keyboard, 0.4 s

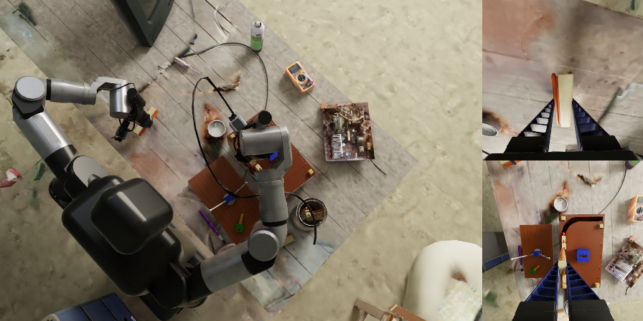R 25 1162 301, -17 96 21, 79 0 62, 14. L -400 1405 480, 1 100 -1, -84 1 54, 35. Camera 1451, -1 97 22, 100 1 0

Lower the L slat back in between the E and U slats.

R> d2 f8 w4 k1 l1 x14 L> x35
